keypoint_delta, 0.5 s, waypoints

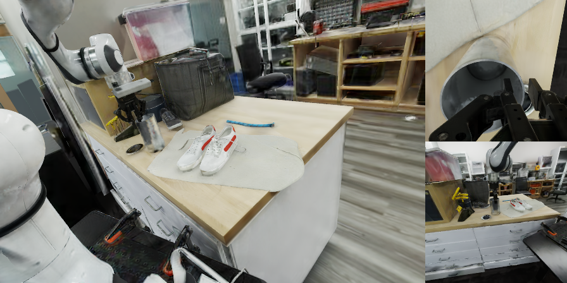R -387 290 831, 1 100 0, -72 1 -69, 24. Camera 431, -10 46 88, 98 21 0

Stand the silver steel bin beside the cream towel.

R502434500530500529466500471
